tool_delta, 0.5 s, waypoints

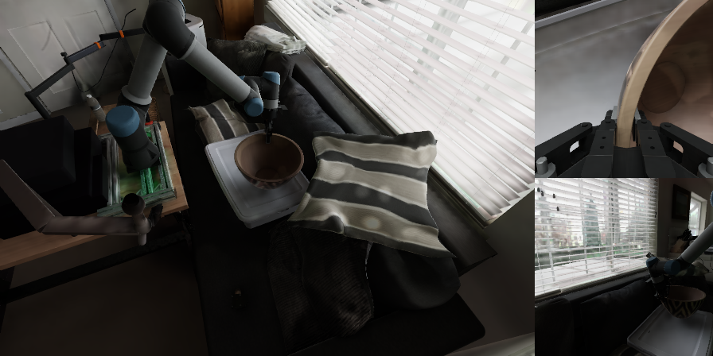R -7 853 973, -7 93 -36, 13 -35 -93, 13. Camera 1180, -1 76 65, 100 1 0

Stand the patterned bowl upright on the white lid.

R501489528500500500487
